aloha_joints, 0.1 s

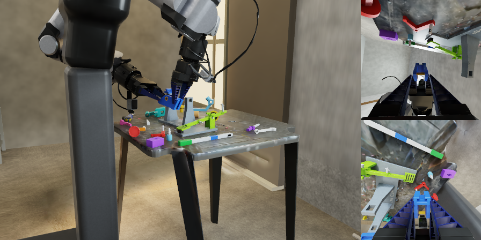R joints -48 -46 53 -111 -71 90 35, 237 -106 133, -19 9 -98, -84 -54 12, 36. L joints 25 21 -32 -117 68 32 -20, 199 -45 135, 44 -79 -43, 84 53 -12, 48. Camera -218 -1180 325, 39 90 -22, 92 -40 0
[0.445, 0.359, -0.552, -2.049, 1.190, 0.556, -0.343, 0.46, -0.839, -0.799, 0.932, -1.940, -1.243, 1.566, 0.612, 0.35]

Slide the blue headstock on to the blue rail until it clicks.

[0.430, 0.347, -0.561, -2.030, 1.178, 0.551, -0.346, 0.45, -0.839, -0.799, 0.932, -1.940, -1.243, 1.566, 0.612, 0.00]
